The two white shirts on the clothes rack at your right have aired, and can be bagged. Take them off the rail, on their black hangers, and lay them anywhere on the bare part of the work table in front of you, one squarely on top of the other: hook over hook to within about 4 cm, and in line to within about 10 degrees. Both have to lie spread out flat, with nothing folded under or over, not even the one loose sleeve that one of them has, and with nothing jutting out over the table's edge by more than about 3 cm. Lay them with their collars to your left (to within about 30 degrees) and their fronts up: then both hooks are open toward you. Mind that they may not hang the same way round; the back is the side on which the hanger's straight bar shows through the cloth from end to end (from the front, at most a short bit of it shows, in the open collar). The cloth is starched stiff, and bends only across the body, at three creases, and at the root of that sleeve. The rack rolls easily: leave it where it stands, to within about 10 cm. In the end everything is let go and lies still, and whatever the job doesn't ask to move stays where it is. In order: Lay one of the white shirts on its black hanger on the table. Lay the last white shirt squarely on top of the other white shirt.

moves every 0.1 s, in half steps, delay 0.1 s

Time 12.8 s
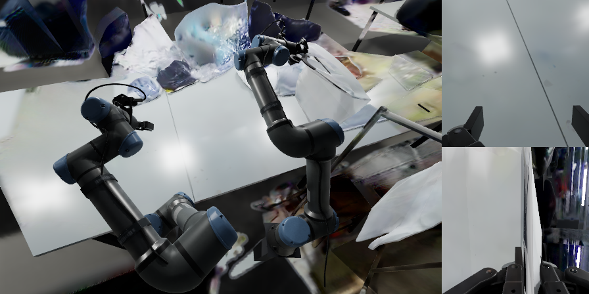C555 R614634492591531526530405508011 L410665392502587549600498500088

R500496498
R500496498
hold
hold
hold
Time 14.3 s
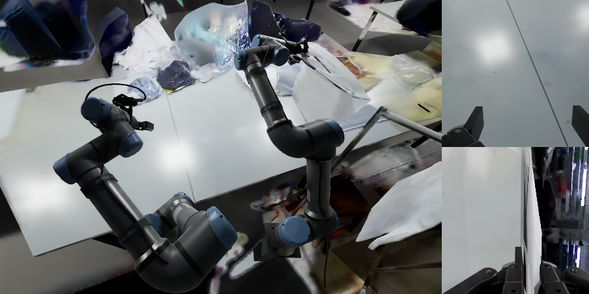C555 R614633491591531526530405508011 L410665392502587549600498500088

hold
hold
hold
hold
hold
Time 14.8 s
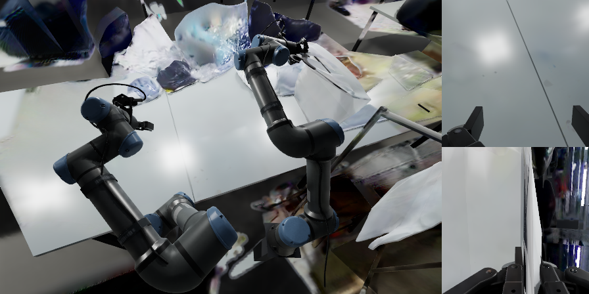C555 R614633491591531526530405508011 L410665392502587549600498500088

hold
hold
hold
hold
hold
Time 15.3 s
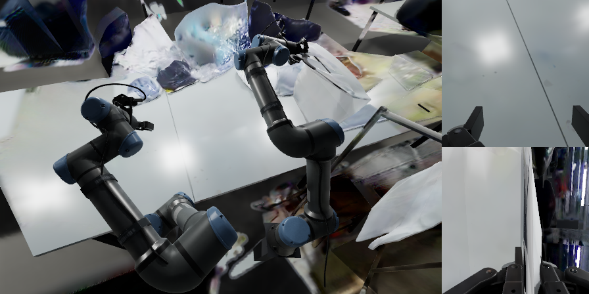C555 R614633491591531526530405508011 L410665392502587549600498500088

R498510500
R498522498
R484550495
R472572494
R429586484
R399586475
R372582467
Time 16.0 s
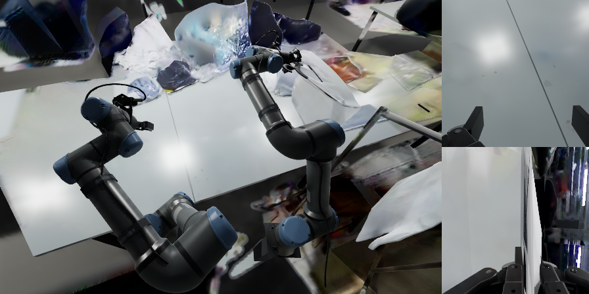C555 R606646489591531527530405508011 L410665392502587549600498500088

R372580467
R374590469500500498490
R378598472
R388610474
R395616476500500498490
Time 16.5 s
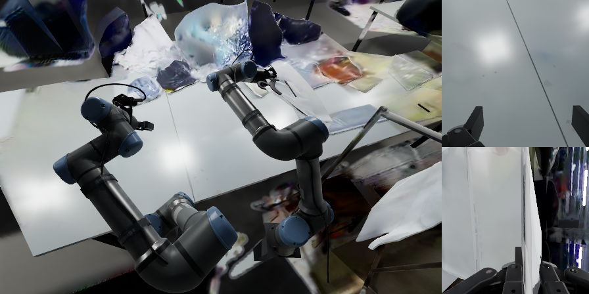C555 R575667481591530527530405507011 L410665392502587549600498500088

R405626475
R409630477
R413634479
R413634479
R409630477
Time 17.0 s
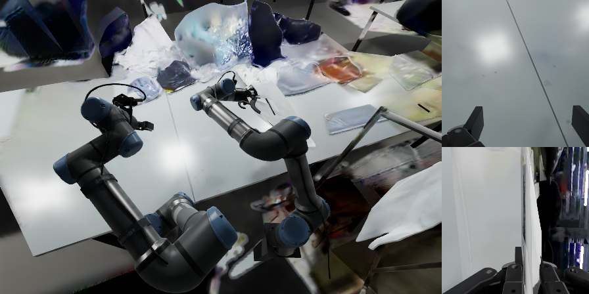C555 R556691477592530527529404506011 L410665392502587549600498500088

R405626475
R392612472
R384602470
R372584467
R368576467498502496490
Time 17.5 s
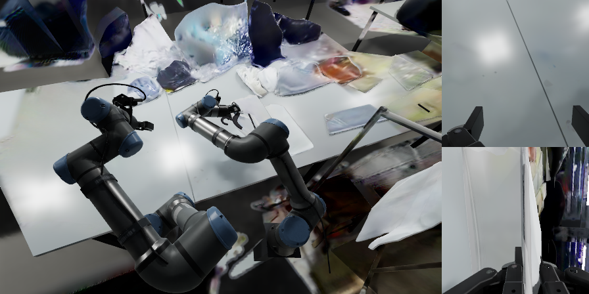C555 R532716471592530527529404507011 L410665392502587549600498500088

R370578467
R376588469500500496490
R400600471
R417604476
R441600483
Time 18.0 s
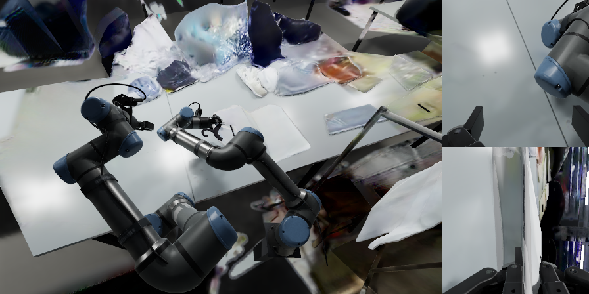C555 R503736463592528527527404507011 L410665392502587549600498500088

R451592487
R467580490
R472574492
R482556493
R488544495
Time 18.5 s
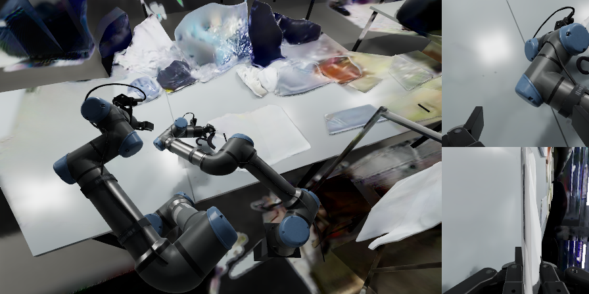C555 R495752461592528527527404507011 L410665392502587549600498500088

R494528496
R496522498
R498512498
R502510498
R502508498
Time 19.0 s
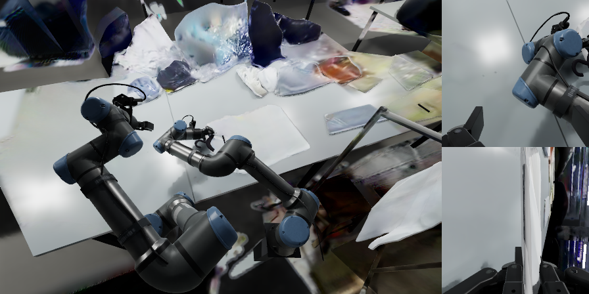C555 R493756461592528527527404506011 L410665392502587549600498500088

R502508498
R502506498
R502504498
R502504498
hold
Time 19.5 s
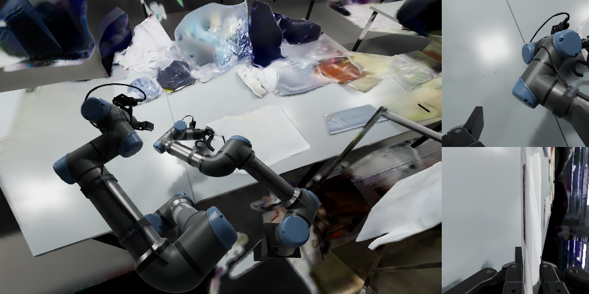C555 R494756461592528527527404507011 L410665392502587549600498500088

R500502500500500500518
R500502500500500500518
R500504498498500506530
R498506498497500514519
R492510498495500520512
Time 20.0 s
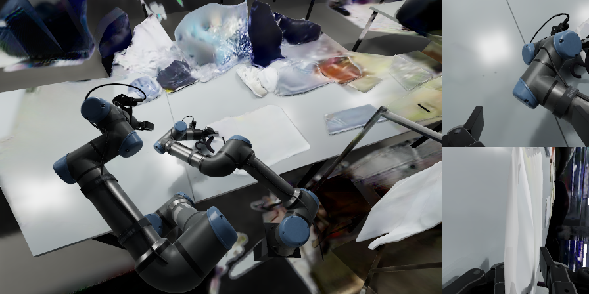C555 R493758460592530527529404507034 L410665392502587549600498500088

R486508499495500522500
R472506494495500520500
R461498488495500518500
R443492485495500520500
R435490483495500524500
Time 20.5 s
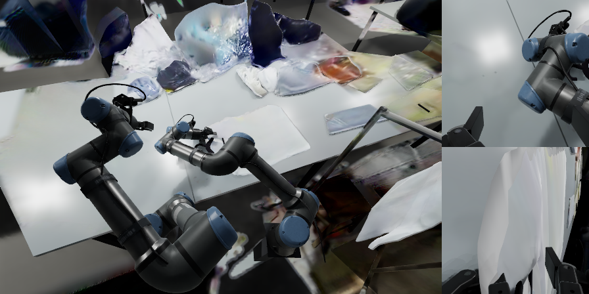C555 R488760459586544525543410511041 L410665392502587549600498500088

R433482484494500528500
R437474483494500528500
R453456486493500526500
R466446492495500524500
R484458497497500514500
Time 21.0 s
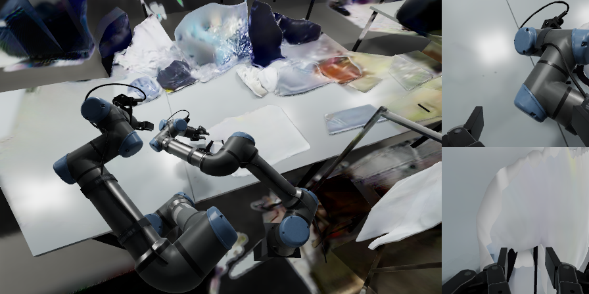C555 R475756455575562522560422515041 L410665392502587549600498500088

R494480500500500506500
R500494502
hold
R498494500
R500496500
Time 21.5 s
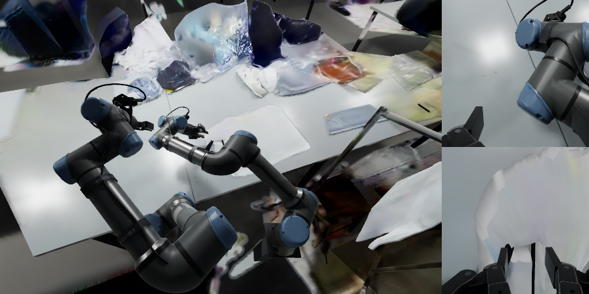C555 R474753455573565522563424516041 L410665392502587549600498500088

R500496500
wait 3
R510490501496500500500
R520484503492500500500
R548462505480498501505
R569448508472498500505
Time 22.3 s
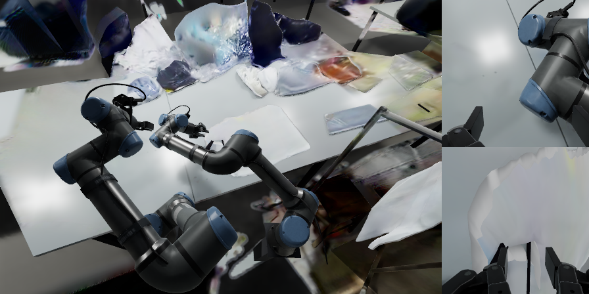C555 R476750455572566520564425518041 L410665392502587549600498500088

R605418510460494502511
R623402513454494506506
R637388513451490511512
R637392511453490513506
R637390509457488516512
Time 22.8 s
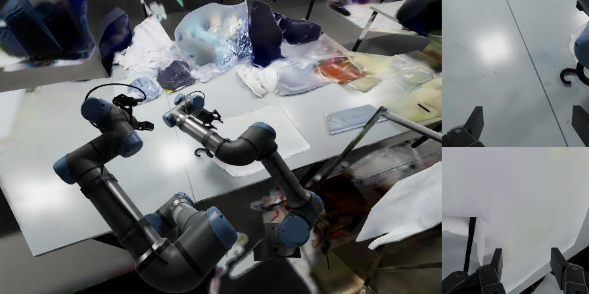C555 R501730458569573501565438544054 L410665392502587549600498500088

R639392507459488520506
R638392503463486524511
R638392501467484526506
R640394496471482528512
R640396494473480527507
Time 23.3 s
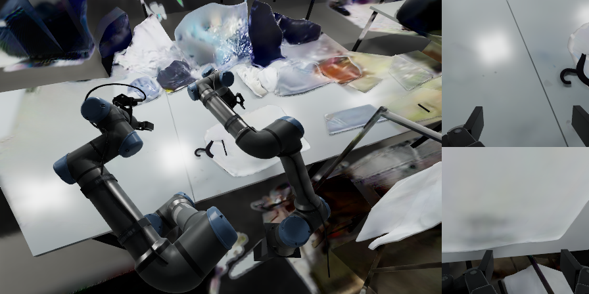C555 R532705459556581485567466566069 L410665392502587549600498500088

R640396490478478529512
R639396486480478529506
R639396482486476529512
R639396479490476529506
R639398473494474530506
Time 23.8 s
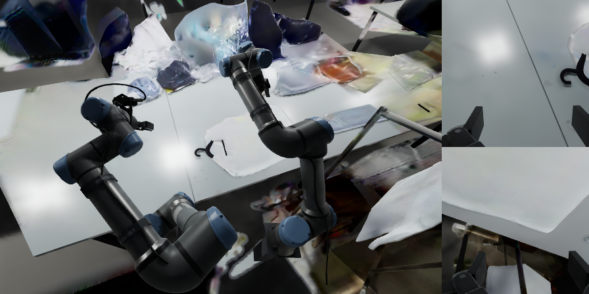C555 R564681456540589480558492581085 L410665392502587549600498500088

R639400469496472530500
R638400463500470528500
R636398459503470524500
R636400451505468522500
R635402447507468522500
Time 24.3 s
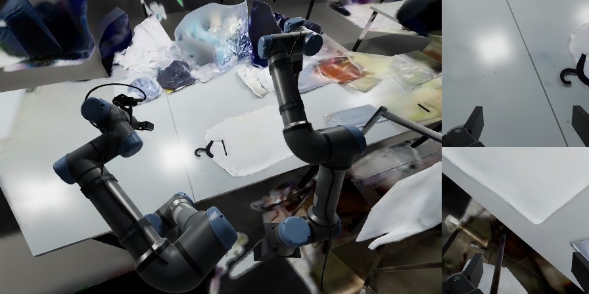C555 R596658448524596486539504592088 L410665392502587549600498500088

R635406439509466518500
R633408435513468515500
R630412425515466511500
R630414421515466509500
R628418413512466505500
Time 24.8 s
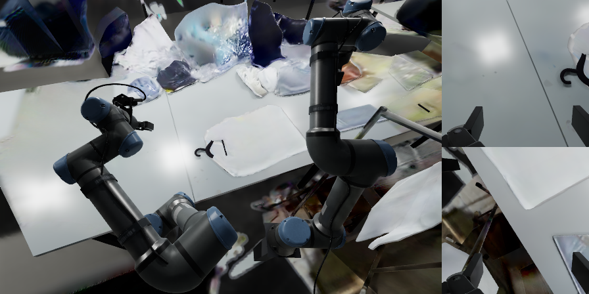C555 R626637433514599499513499599088 L410665392502587549600498500088

R625422407512466503500
R623430395512466499500
R620434391512466497500
R618442383510466495500
R614448380508468494500
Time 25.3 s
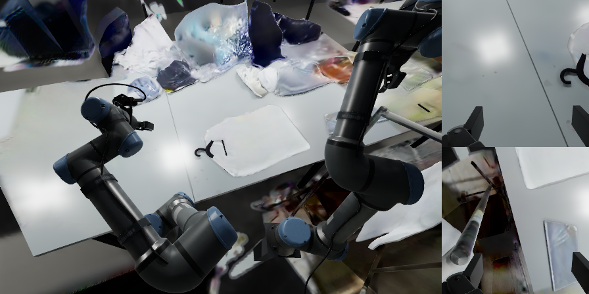C555 R655620410511599512486490599088 L410665392502587549600498500088

R609458368504468492500
R607464364503468490500
R601474358500468492500
R598482357500470492500
R594494353496470492500
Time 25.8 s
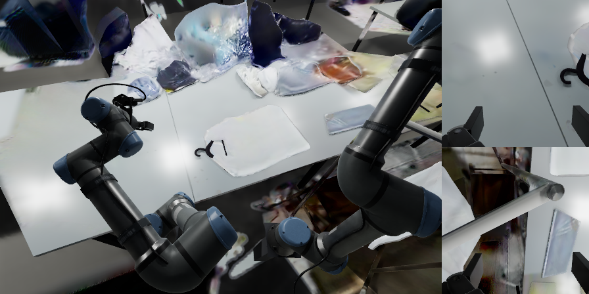C555 R679611380514597518461489591088 L410665392502587549600498500088

R592502351495470490500
R588510347494470492500
R586516347494470494500
R584528347492470496500
R582536349492472496500
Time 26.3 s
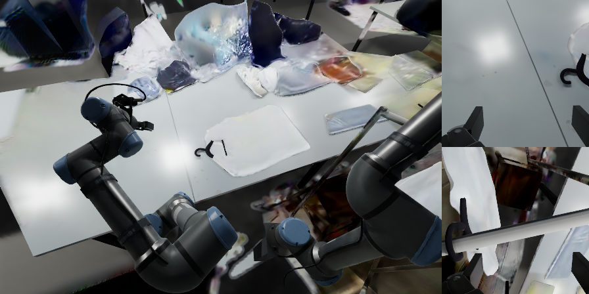C555 R700612345516597517440496580088 L410665392502587549600498500088

R569538372492476498500
R556536395494480500500
R537528434496486500500
R526520455498492500500
R513512483
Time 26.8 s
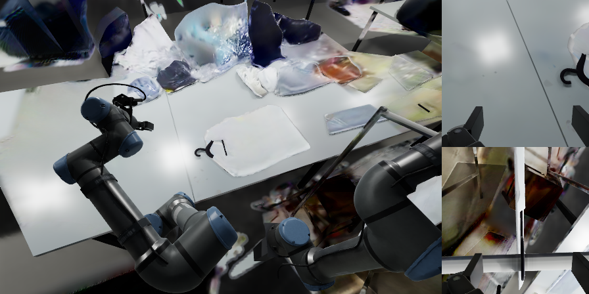C555 R713619319515598515428500569088 L410665392502587549600498500088

R508504492
R504504502
R502504502
R502504502
hold
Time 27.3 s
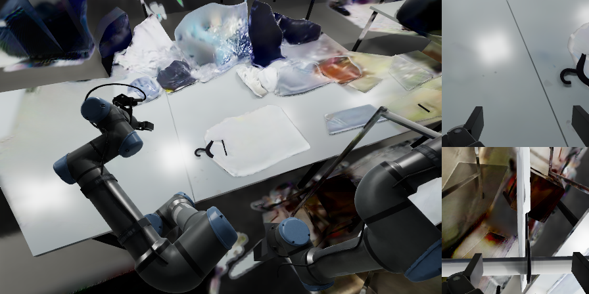C555 R713620318514598515427500569088 L410665392502587549600498500088

hold
hold
hold
R496516498
R492532496496500504500
R484572493492500506500
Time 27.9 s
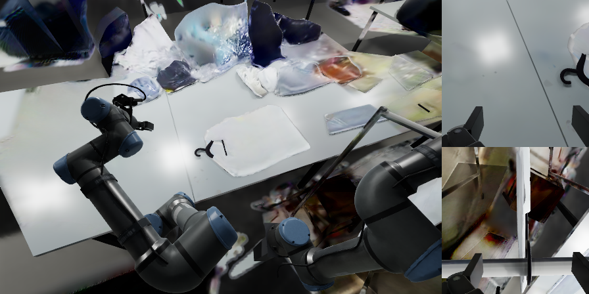C555 R713623318513598514427500569088 L410665392502587549600498500088

R479600491488500509500
R479624489489502511500
R485624491489502511500
R490624495489502513491
R492624496487500513491
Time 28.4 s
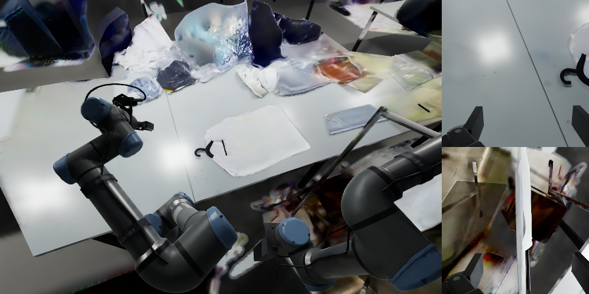C555 R709649316505600505428500569087 L410665392502587549600498500088

R496610498490500509483
R498600498496500502491
R498578500500500498487
R498566500500500498495
R500540500500500500494
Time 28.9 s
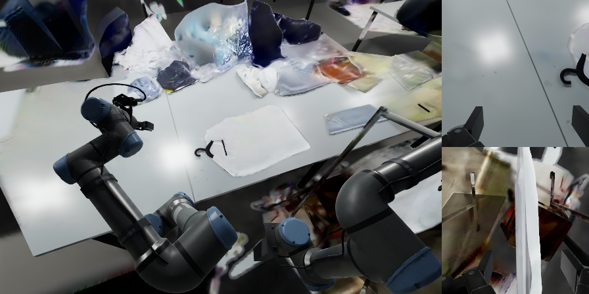C555 R709670316501600501428500569068 L410665392502587549600498500088

R500526500
R500506500
R500504500
hold
hold
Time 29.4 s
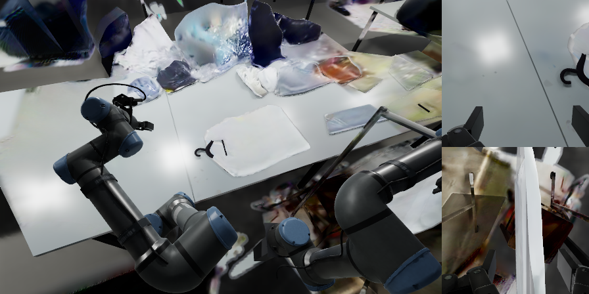C555 R709674316501600501428500569064 L410665392502587549600498500088

R500498500500500498460
R500498500500500498460
R500498500500500498460
R500500500500500500460
R500500500500500500471
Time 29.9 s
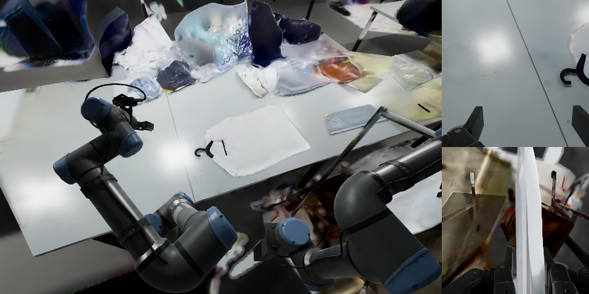C555 R709674316501600501428500569026 L410665392502587549600498500088

R500500500500500500479
R500500500500500500486
R500500500500500500486
R500500500500500500486
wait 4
R500486500
R500474500
R498464496
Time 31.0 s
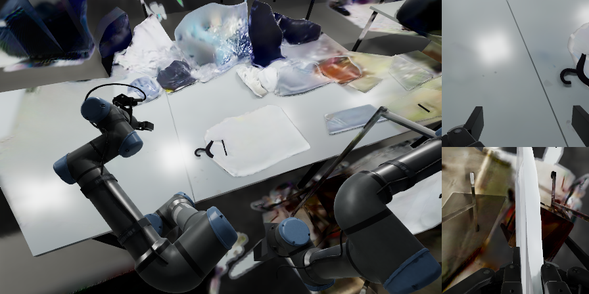C555 R709673316501600501428500569015 L410665392502587549600498500088

R496468492
R487476485
R483482481
R470492468
R462496460
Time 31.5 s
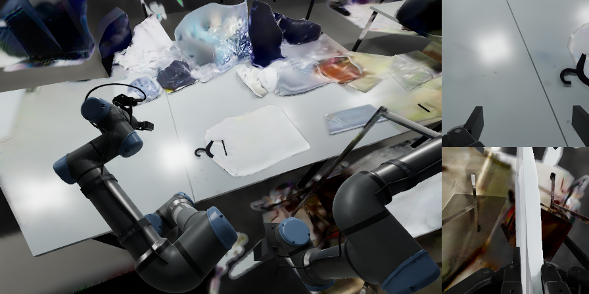C555 R706667313501600501428500569015 L410665392502587549600498500088

R455502454
R460502458
R475504473
R491500490
hold
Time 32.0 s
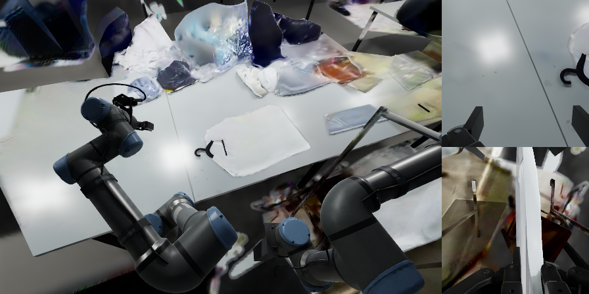C555 R698667305501600501428500569014 L410665392502587549600498500088

hold
hold
R496500504500506500490
R492500508502510500490
R481502517502522502490
R473502523502528504490
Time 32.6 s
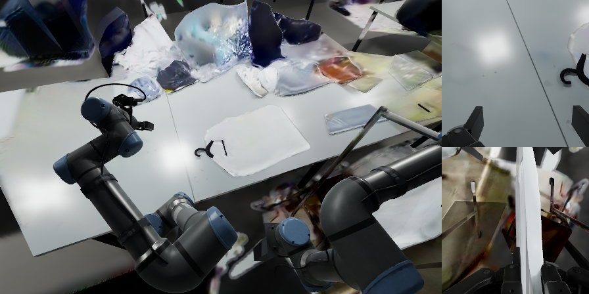C555 R698667306501600502431500572014 L410665392502587549600498500088

R458504536504544506490
R450506545506554506490
R441504549506560504490
R441498549506560504490
R426486544506560502490
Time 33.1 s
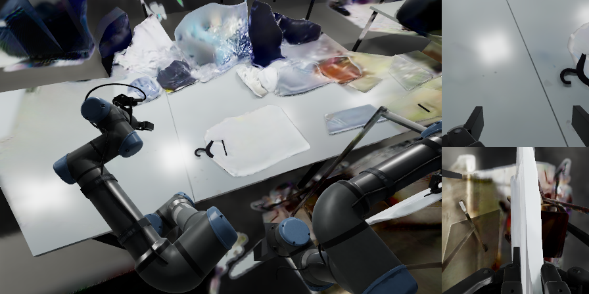C555 R688668315499600505462495592014 L410665392502587549600498500088

R414478541506560502490
R394456534502556500490
R384440532500554500490
R382420532496542500490
R388408534494534500490
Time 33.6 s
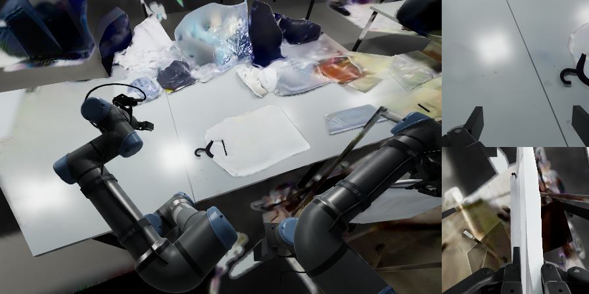C555 R666660324501600508506492600014 L410665392502587549600498500088

R402398539490520501490
R408394543488516499490
R415392553486508501490
R415394557488506501490
R415400567492506502490
